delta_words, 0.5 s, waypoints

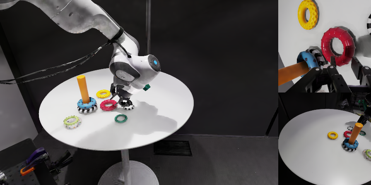R -131 452 706, -54 73 41, 61 68 -41, 34. Camera 518, -1 50 87, 100 1 0

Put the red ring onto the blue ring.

R right 18 down 7 away 5 tipnear 2 ccw 1 tipleft 1
